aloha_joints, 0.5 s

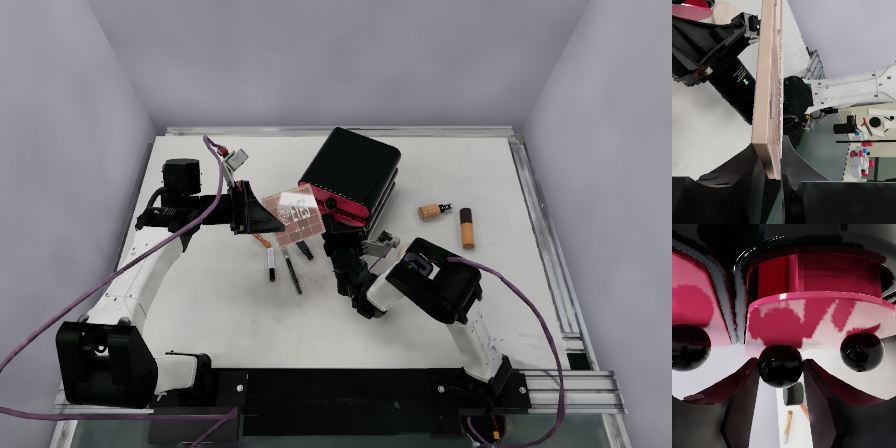R joints 53 124 48 68 49 86, 380 27 94, 99 7 -9, -8 -16 -98, 30. L joints -4 76 59 -25 66 -21, 273 126 264, 25 -93 -28, -43 -36 83, 12. Camera -147 7 965, 51 0 -86, 0 -100 0
[-0.078, 1.323, 1.036, -0.439, 1.148, -0.370, 0.13, 0.923, 2.164, 0.831, 1.185, 0.854, 1.505, 0.34]

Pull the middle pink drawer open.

[-0.078, 1.323, 1.036, -0.439, 1.148, -0.370, 0.00, 1.094, 2.100, 0.740, 1.177, 0.915, 1.553, 0.31]
